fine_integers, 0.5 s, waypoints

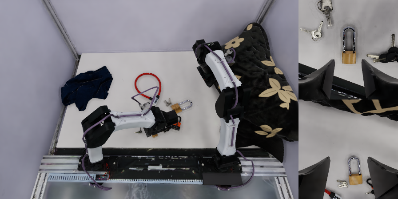R 408 -266 180, 15 -49 -86, -95 -32 1, 70. L 171 27 54, 38 20 -90, 43 -90 -1, 49. Camera -163 2 965, 50 5 -87, 2 -100 -4
40847,-26554,18039,22396,-16107,6028,7039,17135,2669,5410,-28859,-6552,-6518,4870

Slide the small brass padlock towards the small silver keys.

40866,-26549,18067,22395,-16106,6027,7076,16691,1819,4535,-28790,-6741,-7103,4968
